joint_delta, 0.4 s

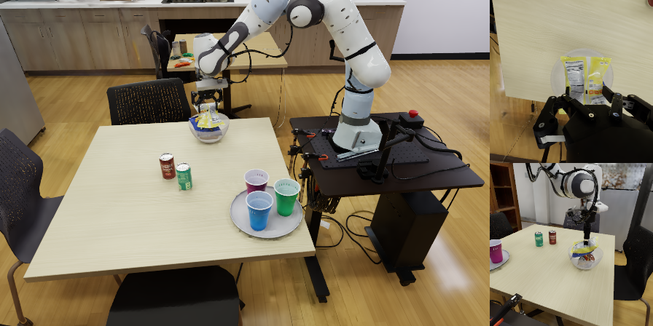R joints -2 36 -22 -104 18 137 42, 604 -245 149, 0 0 -100, 98 22 0, 78. Camera 578 1133 859, -9 -80 -60, -99 11 0

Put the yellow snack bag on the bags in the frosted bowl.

R523435471503470433519499
